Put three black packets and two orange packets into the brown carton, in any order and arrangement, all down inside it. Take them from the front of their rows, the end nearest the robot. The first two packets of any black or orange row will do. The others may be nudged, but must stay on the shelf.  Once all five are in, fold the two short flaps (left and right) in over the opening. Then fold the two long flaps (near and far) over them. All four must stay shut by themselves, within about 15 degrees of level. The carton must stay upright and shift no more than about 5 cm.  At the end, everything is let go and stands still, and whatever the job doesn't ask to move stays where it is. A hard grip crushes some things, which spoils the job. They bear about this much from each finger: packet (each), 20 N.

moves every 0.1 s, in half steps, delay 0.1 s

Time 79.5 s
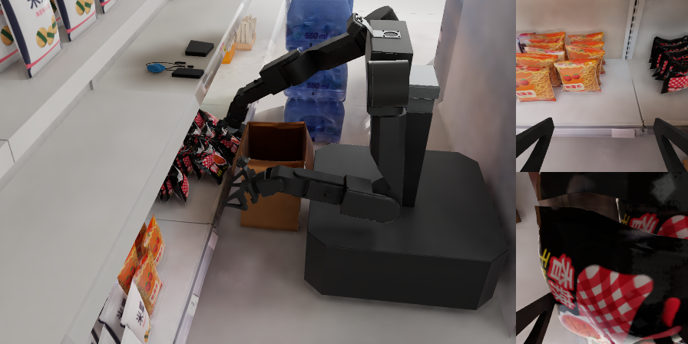C534 R468802739473596508406472518088e531699722 L476754588409541511513501599100e594748563

R496500497498500502495
R496498499500500502495
R497498504502502502495
R494498501500502502495
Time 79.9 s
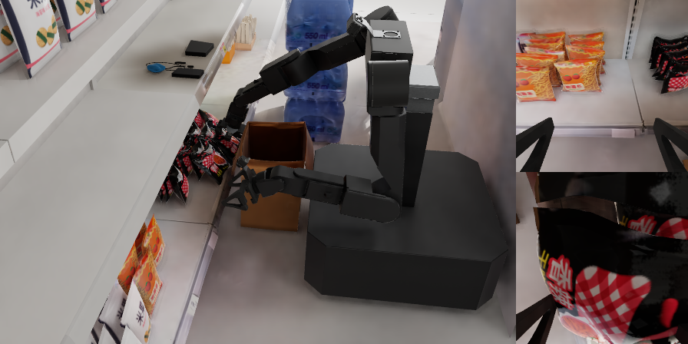C534 R468802739473596508406472518084e531700722 L476754588409541511513501599100e594748563

R492496501501502504495
R491494505501502504495
R490494503501502504507
R488492504
